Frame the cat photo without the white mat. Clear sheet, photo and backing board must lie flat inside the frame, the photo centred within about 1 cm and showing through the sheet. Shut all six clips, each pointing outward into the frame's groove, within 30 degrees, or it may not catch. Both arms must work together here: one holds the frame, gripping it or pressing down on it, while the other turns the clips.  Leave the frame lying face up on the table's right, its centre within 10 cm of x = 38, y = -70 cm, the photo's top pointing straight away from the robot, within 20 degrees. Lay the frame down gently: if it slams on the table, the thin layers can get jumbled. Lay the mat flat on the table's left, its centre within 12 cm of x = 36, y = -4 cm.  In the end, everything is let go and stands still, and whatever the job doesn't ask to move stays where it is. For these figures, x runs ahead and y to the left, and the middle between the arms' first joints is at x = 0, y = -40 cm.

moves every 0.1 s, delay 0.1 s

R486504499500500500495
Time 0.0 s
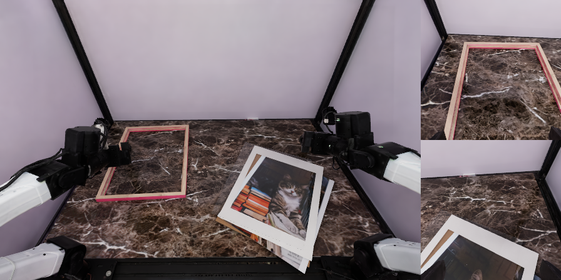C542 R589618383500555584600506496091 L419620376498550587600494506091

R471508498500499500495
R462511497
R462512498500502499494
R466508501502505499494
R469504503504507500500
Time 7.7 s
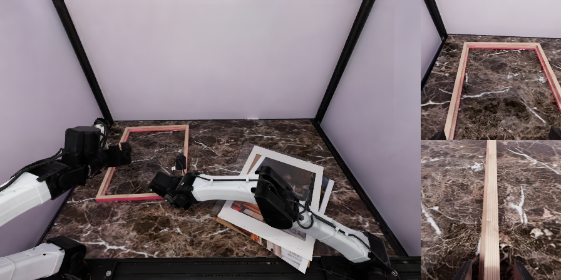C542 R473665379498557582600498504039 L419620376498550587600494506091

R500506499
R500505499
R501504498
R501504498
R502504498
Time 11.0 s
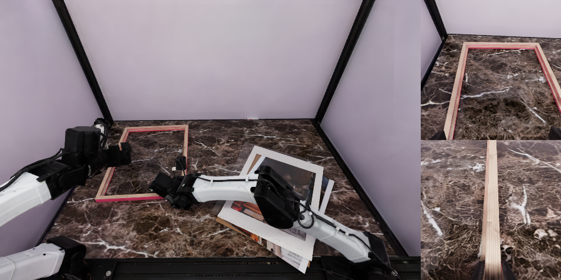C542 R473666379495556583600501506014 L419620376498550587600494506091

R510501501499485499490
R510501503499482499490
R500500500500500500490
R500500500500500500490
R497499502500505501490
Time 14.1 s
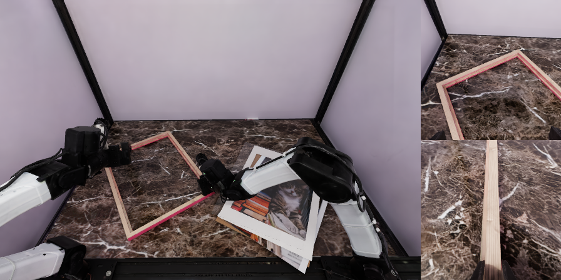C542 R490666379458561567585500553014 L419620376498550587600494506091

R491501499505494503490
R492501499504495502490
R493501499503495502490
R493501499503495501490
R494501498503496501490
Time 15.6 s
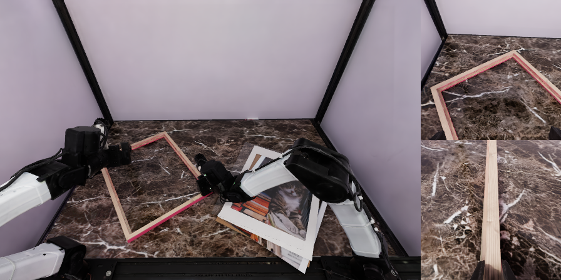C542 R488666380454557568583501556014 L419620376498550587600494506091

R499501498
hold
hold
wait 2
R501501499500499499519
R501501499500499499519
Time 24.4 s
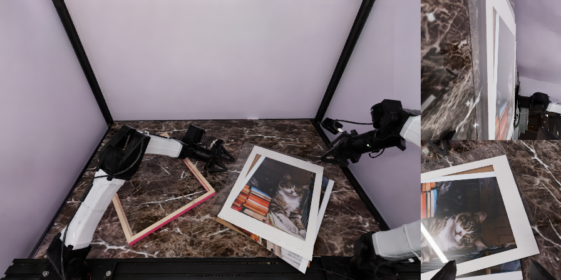C542 R598625373454578541568502573069 L521659391593533482531406487070

L498508497498500502500
L497508498498499503500
L497508498498499502500
L497508498497499502500
L497507498497499502500
L497508498497499503500
L497508498497499503500
L497507498497499503500
L498507499498499502500
L498507499
L498507499
L497507498498499502500
L503507496497499503500
L508506493497499503500
L511506492497499503500
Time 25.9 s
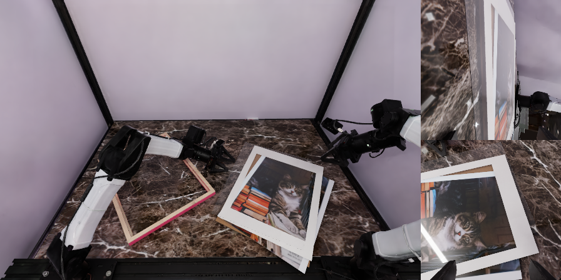C542 R598625373454579542568501573069 L521659390593532482530406486070

L511506492497499503500
L511505493497499502500
L510505495497499502500
L510505496497499502500
L511504496497499502500
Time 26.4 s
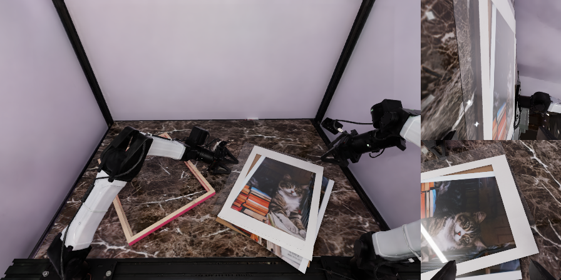C542 R598625373454579542568501573069 L524659388592533481531406486070

L511504495498499502500
L509504496498499502500
L506504498498499502500
L504504500497498502500
L503504500497498502500
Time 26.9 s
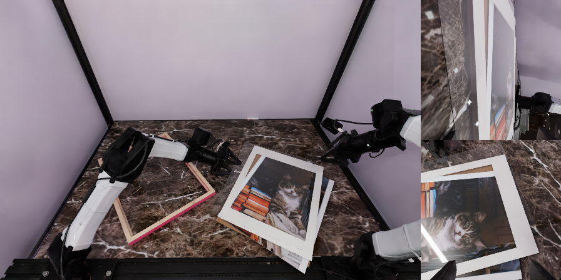C542 R598625373454579542568501573069 L527659386592533481531406486070

L503504500497498502500
L503504500498499501500
L503504500
L503504500
L503504500
L503504500
L503504500
L503504500
L503504500
L503504500
L506504499
L509504497
L509502497498499501475
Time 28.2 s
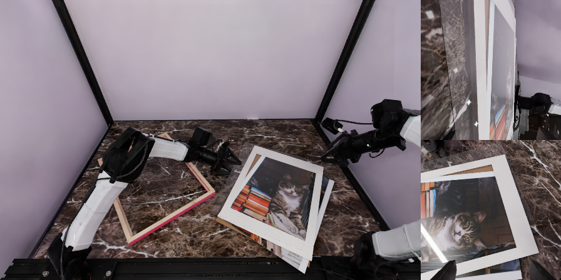C542 R598626373454579542568501573069 L527659386592533481531406487070

L507501498498499501475
L505495500499499501460
L503486505500498499475
L503481506501499497464
L503476507502499496478
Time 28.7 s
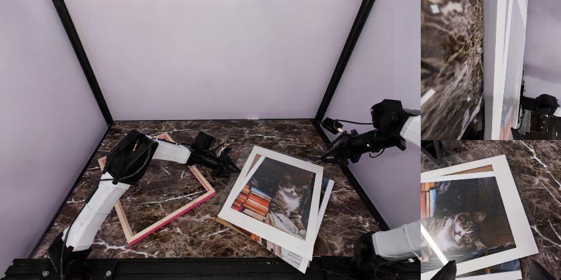C542 R598626373454579542568501573069 L528664384591537480536407491009

L503475507502499496491
L500485508501497500500
L499489509501497501500
L499489509501496501500
L497475510499496496500
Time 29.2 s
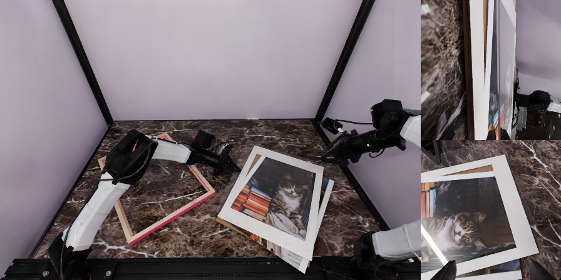C542 R598626373454579542568501573069 L529660383592532478530405489003

L494460511496496490498
L492447511494497485498
L490433513492497481498
L489419514491498478498
L489422515494499480498
L491427516500500483498
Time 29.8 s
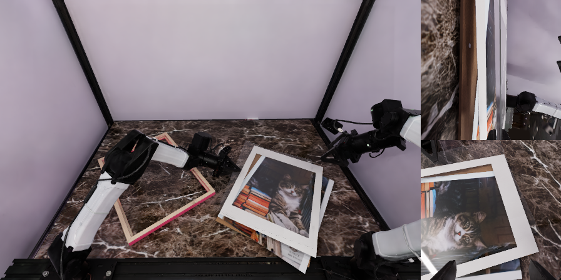C542 R598626373454579542568501573069 L528657383595521479523403503002

L490418515502501480498
L492421512506501481498
L492425511508502482498
L492430510511502484498
L492432510512503485498
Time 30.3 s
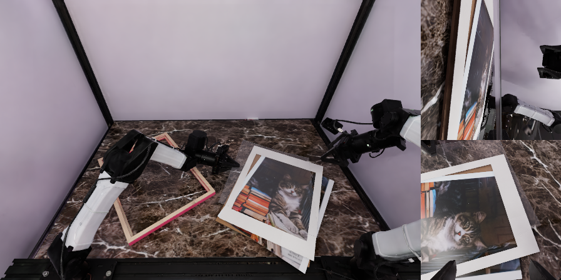C542 R598626373454579542568501573069 L528653385597515480518402513002

L492434509513503485498
L492435509514503485498
L493438509514503486498
L496446505513502488498
L500460502511502491498
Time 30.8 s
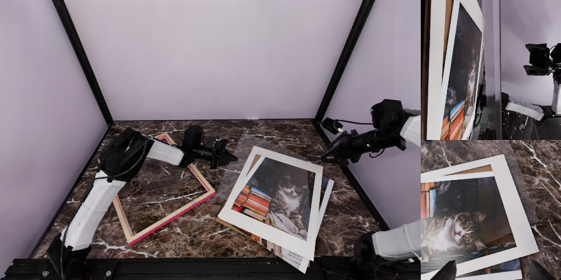C542 R598626373454579542568501573069 L525642387598508480510401509002

L503477499508501494498
L504491500505500497498
L504500501
L503502502
L502503502
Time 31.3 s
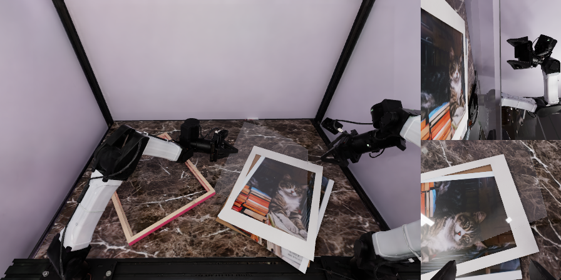C542 R598626373454579542568501573069 L525635387598504479505400502002

L502504502
L502505502
L501505502
L501505501
L501506501
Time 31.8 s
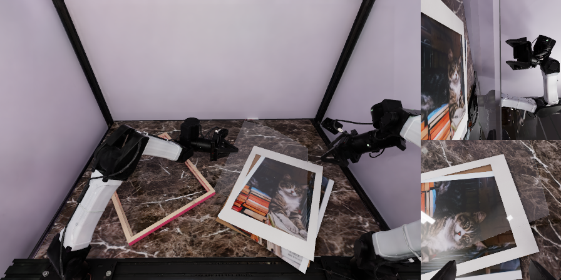C542 R598626373454579542568501573069 L525635388598504479504400501002

L501505500
L501505499
L501505499
L500505499
L500505498
L500505499
L487499496499497501498
L473493493499494501498
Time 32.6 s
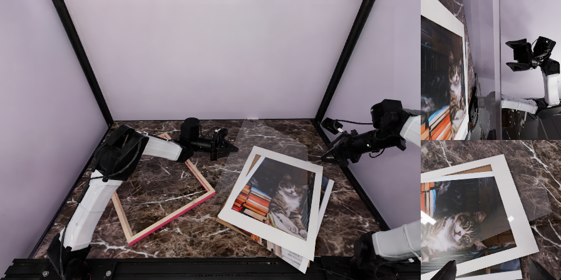C542 R598626373454579542568501573069 L525635388598504480504400501002

L465489490499492500498
L458476492503490498498
L453466499507487495498
L451469500507486495498
L450476499506486495498
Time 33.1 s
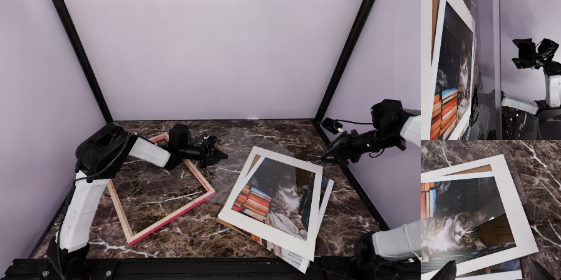C542 R598626373454579542568501573069 L512636382599508490508401506002

L451482497505486496498
L453485496504487496498
L452484496504487497498
L452482496504487496498
L452482495504487496498
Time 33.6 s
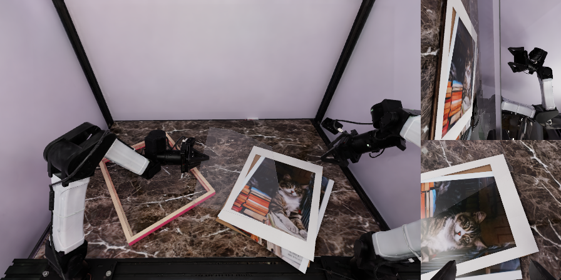C542 R598626373454579542568501573069 L494636379600508505508401506002

L452483494504487496498
L451485493504487497498
L452486493504487497498
L452487493504487497498
L452488493504487497498
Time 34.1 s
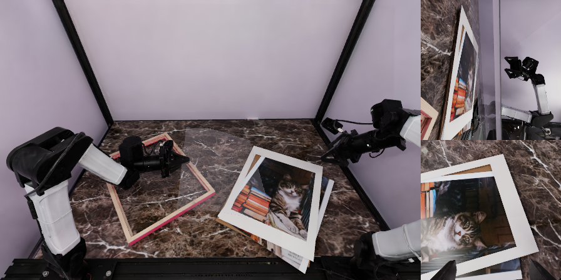C542 R598626373454579542568501573069 L477634376598507521506400506002

L453490492503488498498
L452490491503488498498
L452490490503488498498
L454492488502489498498
L455492486502490499498
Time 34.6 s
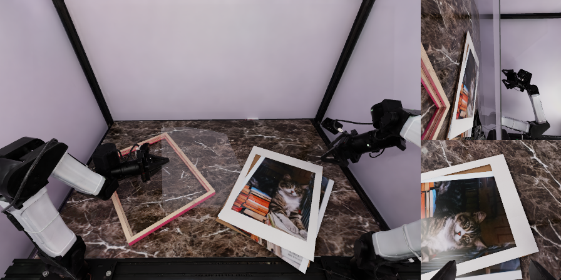C542 R598626373454579542568501573069 L458632374592506538505400505002

L456491484502491499498
L457492483501491499498
R491509503 L457494483499492500498
R482518507 L457498482497492501498
R477525509500499500500 L459499482496493502498
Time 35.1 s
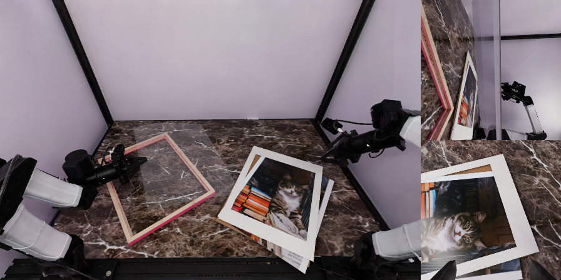C542 R596628373453579540568502573069 L440627371585504553504400501002

R475526513 L460501480495493502498
R478525518 L461504479493493502498
R479526519502502498500 L463507479491494502498
R481530519 L463509479489494501498
R484532519502502499500 L464508481489495500498
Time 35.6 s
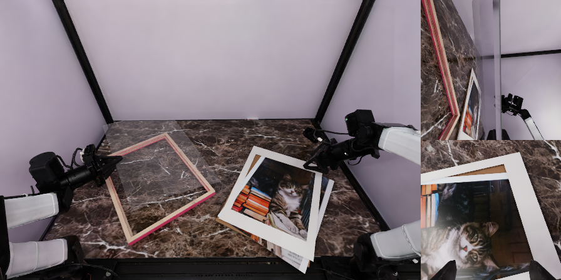C542 R585638375452579538565503576069 L422623367574508566510400501002

R486532517502502499500 L466504483491495500498
R491523516503502499500 L479505485493498498498
R496518514503502499500 L490514484494501497498
R499516512504502499500 L497520485495503495498
R501518509503502499500 L497519488497503495498
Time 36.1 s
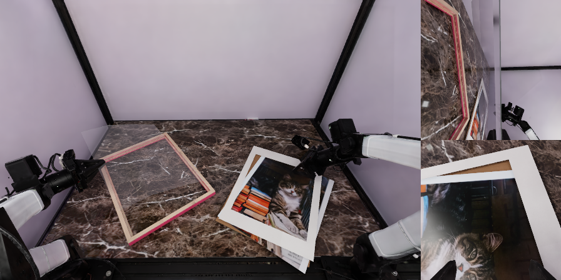C542 R581648378452579538566503575069 L411625364568515572513401508002

R500519506 L495516491498502496498
R500515506 L498513491500503496498
R500512507 L500510490500503496498
R500511506 L500508491501503496498
R500512505 L501507491501502495498
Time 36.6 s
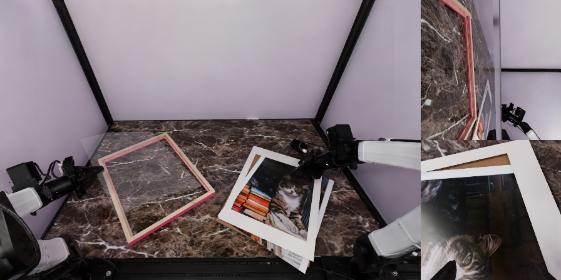C542 R581653378453579539566502575069 L408631364566517573514402511002

R499512504 L501506491501502495498
R500511504 L501506491500502494498
R500508504 L503504491500503494498
R500506504 L505503491500503493498
R500505503 L506501492500504493498
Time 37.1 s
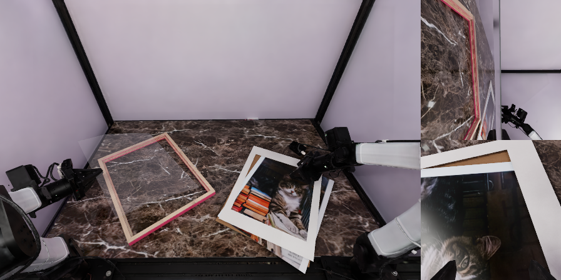C542 R581655378453579540566502575069 L407633363565518574515402511002

R500505503 L506499492500503493498
R500505502 L506499492500503493498
R500505502 L506499492500503493498
R500504501 L505499492500503494498
R500503501 L505499494500502495498
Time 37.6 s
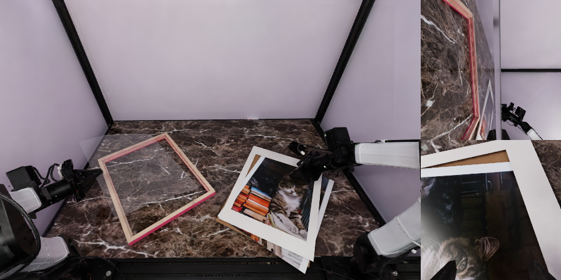C542 R581656379453579540567502575069 L407633362566516573512401510002

L503500496500502496498
L502500498
hold
hold
hold
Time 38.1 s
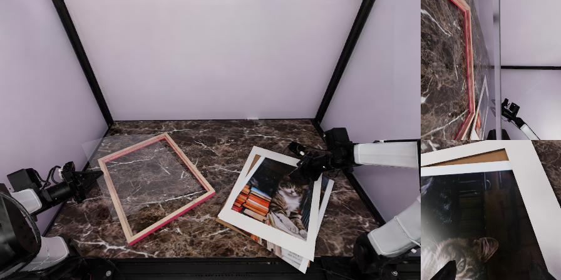C542 R581656379454579540567501574069 L408633361569513572509401510002

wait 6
R500508499 L506507504500502501498
R500515500 L512513507499504500498
R500515500 L513514507499504500498
R500514502 L513518505
R500509504 L507516506
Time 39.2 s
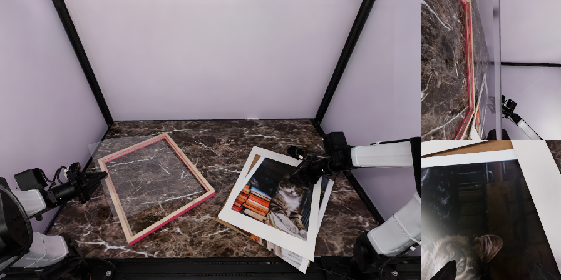C542 R581661378454580538567503574069 L412636362572512568506401511002

R500508505 L505517506501499503498
R500506504 L503513506501499503498
R500505504 L501511505501499504498
R500504504 L501510504501498504498
R500505503 L502512502500498503498
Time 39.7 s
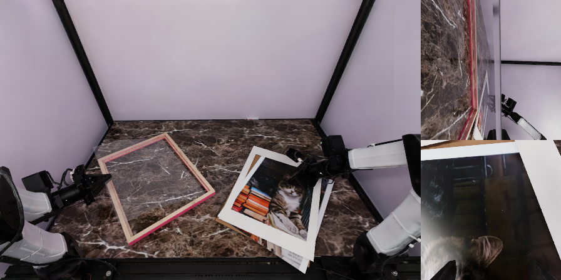C542 R581665379454580539567502574069 L412640363573512568506401511002

R500506502 L503514502500498503498
R500506502 L503514501500498503498
R500505501 L502511502500499503498
R500505500 L502508502501498503498
R500505498 L502505502501498503498
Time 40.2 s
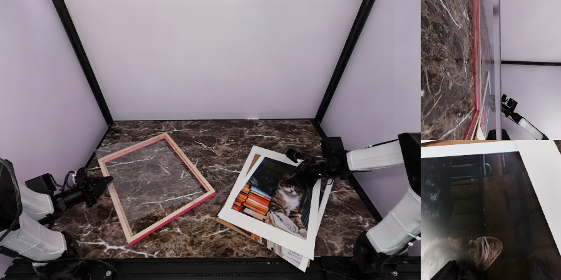C542 R581666380454578541567500574069 L413643363573512568506401511002

R500505497 L502504501501499503498
R500505497 L502503501
R501505497 L502504501
R501505497 L502504501
R501505496 L501503500
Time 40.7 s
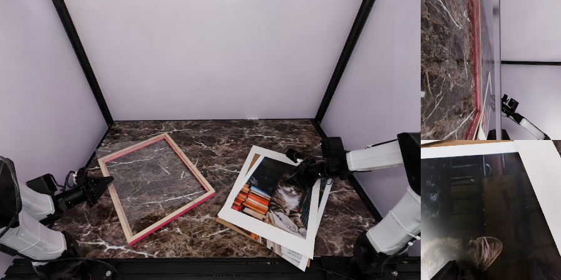C542 R581666380453578542567500574069 L413644364572513568508401510002

R501505496
R501505496
R501505496
R501504496
R501504496
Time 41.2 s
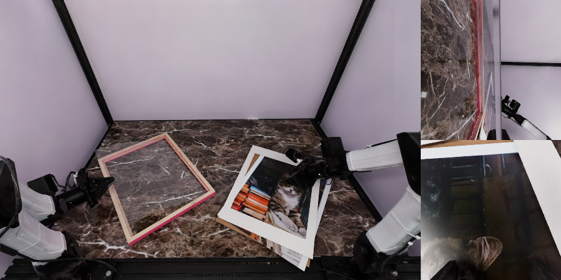C542 R580666380453578542567500575069 L413645364572514568508401511002

R501504496
R499504499498498499500 L499500504
R497503502498497499500 L497501508
R494503507498496499500 L496502511
R492502511498494499500 L495503514
R489502515498493498500 L494499513
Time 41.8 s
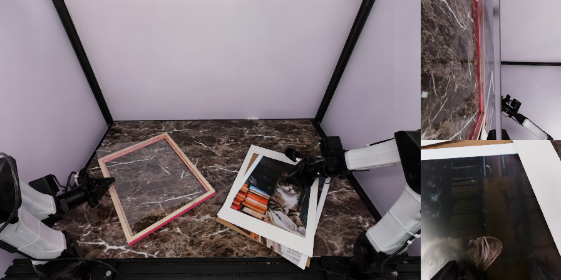C542 R579666383451577541564501576070 L413646364572514568508401512002

R488502517498492498500 L494496512
R487502518497491498500 L494494509
R486502518497490498500 L496495508
R486502516498491498500 L496496507
R487502513498491498500 L496496507
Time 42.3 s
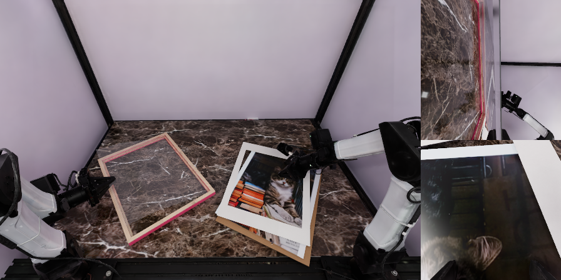C542 R573666391447577536556501583070 L413646366572514568509401511002

R489502510498493498500 L496497506
R493502506497494497500 L498499503
R495502504498495497500
R496502504498496497500
R495502505498496498500
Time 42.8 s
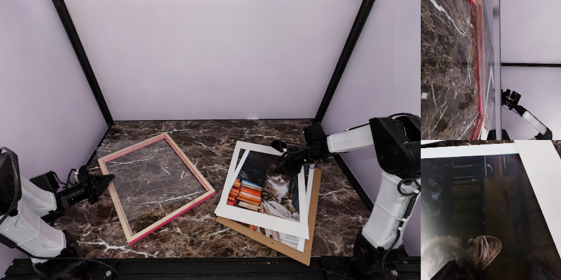C542 R570666394445577532551501586070 L412645367572513568509401510002

R494502506498496498500
R494502506498496498500
R495502505498496498500
R497502503498497498500
R498502501498498498500
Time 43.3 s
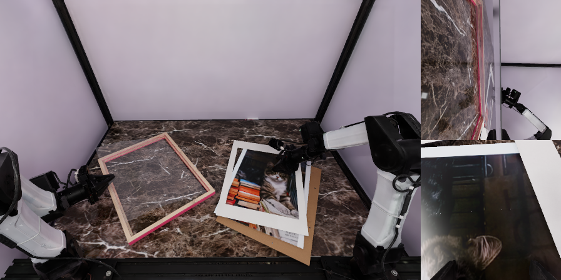C542 R568666397444577530548501588070 L412645367572513568509401510002

R499502500
R499502500
R499502500
R499502500
R499502500
R499502500
R499502500
R500502500
R499502500
R499502500
R499502500
R499502500 L500507500499500502498
R499502500 L501515499498500504498
R499487503503499499500 L501520498498500505498
R499472506507499499500 L501522498497500506498
